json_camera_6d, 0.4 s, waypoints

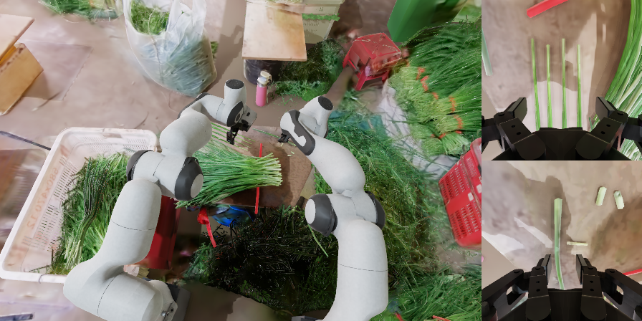R 202 -113 1314, -36 32 88, -48 74 -46, 32. L -18 -116 1306, 1 53 85, -47 75 -46, 85. Camera 1130, -1 -50 -86
{"right": {"position": [0.202, -0.113, 1.314], "rotation": [0.800, 0.590, 0.111, -0.484, 0.743, -0.462], "gripper": 0.032}, "left": {"position": [-0.018, -0.116, 1.306], "rotation": [0.881, 0.396, -0.258, -0.473, 0.752, -0.459], "gripper": 0.085}}

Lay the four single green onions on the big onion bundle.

{"right": {"position": [0.203, -0.116, 1.327], "rotation": [0.795, 0.585, 0.159, -0.473, 0.763, -0.441], "gripper": 0.033}, "left": {"position": [-0.012, -0.109, 1.327], "rotation": [0.887, 0.394, -0.242, -0.462, 0.769, -0.442], "gripper": 0.085}}
